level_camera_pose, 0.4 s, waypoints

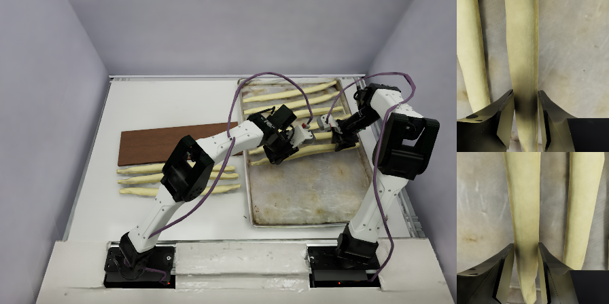R 393 805 491, -48 87 -10, -14 4 99, 28. L 181 806 440, 52 85 12, 28 -3 -96, 28. Camera 859, 1 87 50, 100 -1 0
R598701373452587490486504599028 L545702360552585512528497404028

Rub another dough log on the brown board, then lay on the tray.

R598708374453588491484502599023 L545708362553584514529498404023
